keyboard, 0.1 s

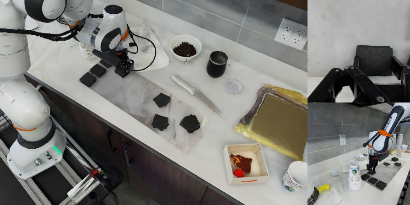R -147 1026 889, 0 100 0, -79 0 61, 54. Camera 1043, 0 82 57, 100 0 0

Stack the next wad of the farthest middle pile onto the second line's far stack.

> f1 z13
